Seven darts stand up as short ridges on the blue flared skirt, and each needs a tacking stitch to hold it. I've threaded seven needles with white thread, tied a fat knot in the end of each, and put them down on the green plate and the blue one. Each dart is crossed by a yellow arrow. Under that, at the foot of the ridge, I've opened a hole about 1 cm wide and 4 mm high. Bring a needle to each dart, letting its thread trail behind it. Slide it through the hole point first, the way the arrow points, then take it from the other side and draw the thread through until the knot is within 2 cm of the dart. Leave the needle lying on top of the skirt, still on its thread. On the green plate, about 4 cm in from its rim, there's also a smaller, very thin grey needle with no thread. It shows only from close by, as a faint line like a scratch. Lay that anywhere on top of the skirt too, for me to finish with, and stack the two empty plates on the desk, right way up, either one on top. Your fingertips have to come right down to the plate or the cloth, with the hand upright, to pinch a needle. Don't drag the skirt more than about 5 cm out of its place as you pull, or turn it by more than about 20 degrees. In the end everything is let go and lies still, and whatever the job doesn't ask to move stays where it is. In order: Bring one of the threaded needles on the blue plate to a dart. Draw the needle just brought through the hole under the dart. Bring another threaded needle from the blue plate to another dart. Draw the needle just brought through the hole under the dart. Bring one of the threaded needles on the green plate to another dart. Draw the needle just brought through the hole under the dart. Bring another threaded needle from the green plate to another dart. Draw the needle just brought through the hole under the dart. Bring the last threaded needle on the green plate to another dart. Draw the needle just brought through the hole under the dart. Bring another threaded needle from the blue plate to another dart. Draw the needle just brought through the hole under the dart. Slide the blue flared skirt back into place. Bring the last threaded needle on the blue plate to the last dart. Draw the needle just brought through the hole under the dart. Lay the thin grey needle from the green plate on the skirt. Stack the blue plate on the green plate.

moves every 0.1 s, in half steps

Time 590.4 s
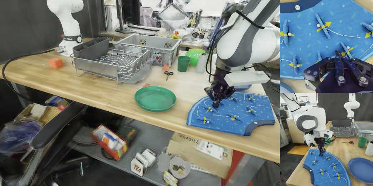C533 R580599379501600497402501481001e604444312

R502494512
R502490512
R500488514
R500486514
R502488510
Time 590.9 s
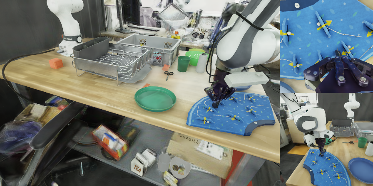C533 R581599380501600499402501481001e604444313

R502488506
R500490502
R498490498
R498492496
R500494496
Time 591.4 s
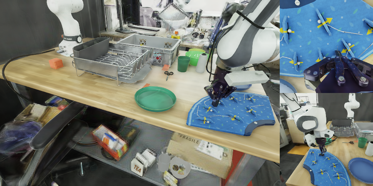C533 R580598381500600500402500481001e605444313

R502496494
R504498494
R502500496
R502500498
hold
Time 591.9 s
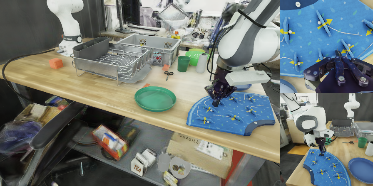C533 R581598380500600500402500481001e605443313

hold
hold
R500500500500500500524
R500500500500500500524
R500500500500500500522
R500500500500500500512
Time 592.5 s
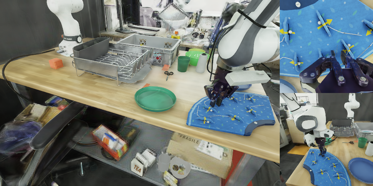C533 R581598380500600500402500481022e605443313

hold
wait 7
R504492502
R508486504498502500500
R526470516498506502500
R544456528498512502500
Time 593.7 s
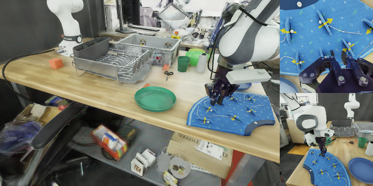C533 R582596381499600500401499483025e607442312

R570450545498518504500
R590450557498524506500
R611466573498530508500
R623480583498534510500
R633494597498536510500
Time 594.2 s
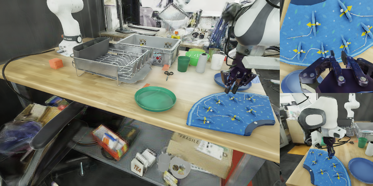C533 R601588393494600500400494501025e617439314

R637502605498538512500
R639510613500540512500
R637518617500540510500
R631524615500538510500
R623528613500536508500
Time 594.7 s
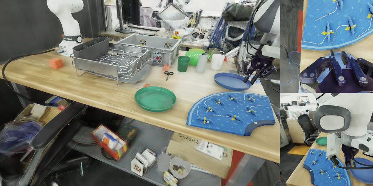C533 R629586410487599504405486527025e628442321

R607530605500532508500
R597532597500528506500
R573536581500522504500
R556538568500516504500
R532542550498510502500
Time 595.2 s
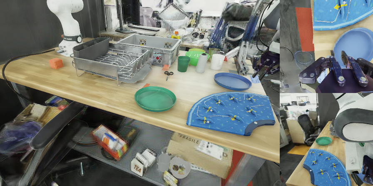C533 R646587423484598508411482542025e635449328

R514542536498506500500
R504540526
R498538520
R498532516
R498528516
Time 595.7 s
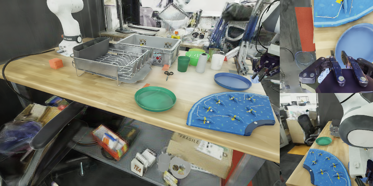C533 R648590425483598508412482543025e635452331

R498524516
R498522516
R498522516
R498522514
R498522512
R498516510
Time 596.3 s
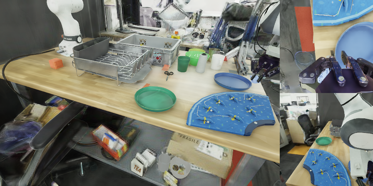C533 R648592426484598508412482543025e635454332

R500510506
R500502504
R500496502
R500494498
R500494496
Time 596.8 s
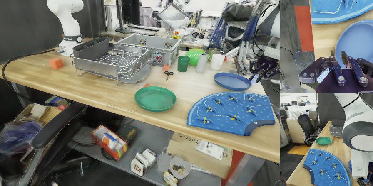C533 R648593427484598508412482543025e635455333

R500496494
R500496494
R500496494
R502496494
R502496494
R502496494
R500496494
R498496494
R498496494
R498496494
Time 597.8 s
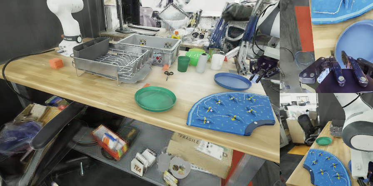C533 R648593427484598508412482544025e635455333

R500496496
R500498496
hold
hold
hold
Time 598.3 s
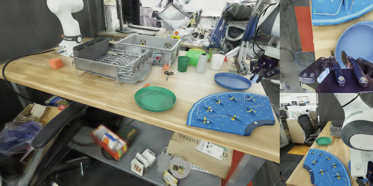C533 R647593426484598508412482544025e635455333

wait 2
R500504502
R498508504
R496518504
R496526506
R496534506
R496542508
R498542510
R500540514
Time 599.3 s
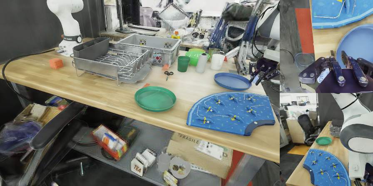C533 R647596424484599506412483544025e634456334

R502534518
R502528522
R502524524
R502520524
R502518526
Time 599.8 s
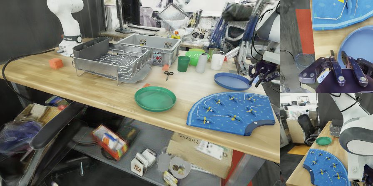C533 R647598424484599505412483544025e634457334

R502518526
R502518526
R502518522
R504514516
R504508510
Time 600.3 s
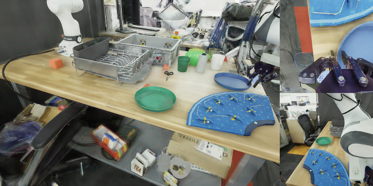C533 R647600427484598507412483544025e635459336

R502502504
hold
R498496498
R498496496
R498496496
R498496496
R500496496
R500496496
R500496496
R500496496
R500496496
R500496496
R500496496
R500496496
R500496496
R500498496
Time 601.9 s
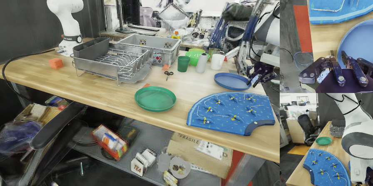C533 R647600428484598508412482543025e635460336

R500498494
R500500494
R500500494
hold
R500500498500500500475
